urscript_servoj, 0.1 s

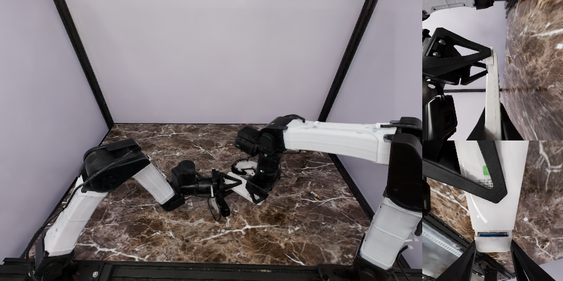R joints 53 101 80 -69 -1 -3, 206 -157 114, -3 2 -100, 79 -62 -4, 54. L joints -54 134 60 73 32 91, 257 -92 99, 9 -100 -1, -1 1 -100, 17. Camera -176 -18 657, 77 3 -64, 3 -100 -1
servoj([0.9178, 1.7655, 1.3901, -1.2056, -0.0253, -0.0606]) # right
rq_move(110) # right
servoj([-0.9384, 2.3407, 1.0555, 1.2731, 0.5576, 1.5849]) # left
rq_move(208) # left

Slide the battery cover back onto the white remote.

servoj([0.9182, 1.8169, 1.4487, -1.2099, -0.0247, -0.0610]) # right
rq_move(220) # right
servoj([-0.9412, 2.3432, 1.0575, 1.2802, 0.5570, 1.5843]) # left
rq_move(255) # left
